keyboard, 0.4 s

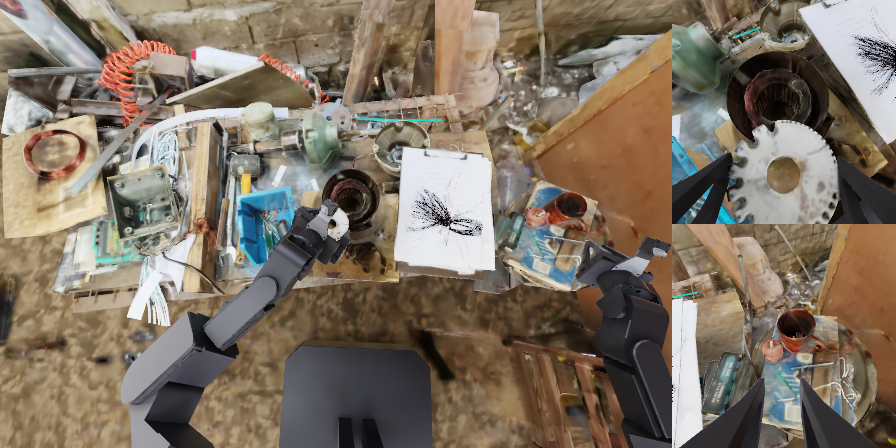R 558 645 113, 26 58 78, 95 0 -31, 27. L -11 672 175, 42 68 59, 81 0 -59, 81. Camera 885, 0 97 25, 100 0 0

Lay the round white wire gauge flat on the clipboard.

L> d53 f7 s12 e6 x40
